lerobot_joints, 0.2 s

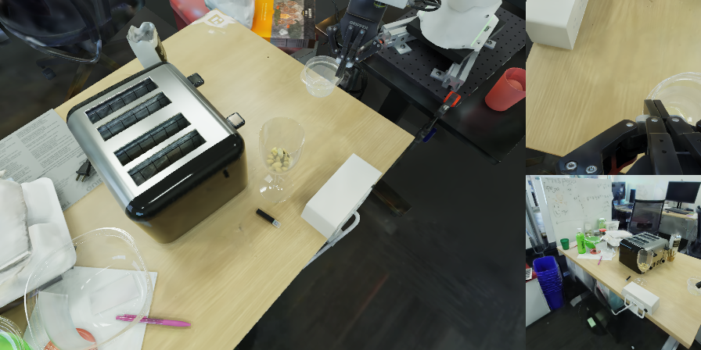R joints 30 5 -45 -164 125 152 24, 350 -74 124, 54 20 -82, 32 -95 -2, 3. Camera 831 204 632, -30 -34 -89, -75 66 1
{"j1.pos": 29.8, "j2.pos": 4.8, "j3.pos": -44.8, "j4.pos": -164.1, "j5.pos": 124.8, "j6.pos": 152.4, "j7.pos": 24.5, "grip.pos": 3}

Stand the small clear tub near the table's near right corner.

{"j1.pos": 28.1, "j2.pos": 8.6, "j3.pos": -45.4, "j4.pos": -158.3, "j5.pos": 118.9, "j6.pos": 154.9, "j7.pos": 38.8, "grip.pos": 0}
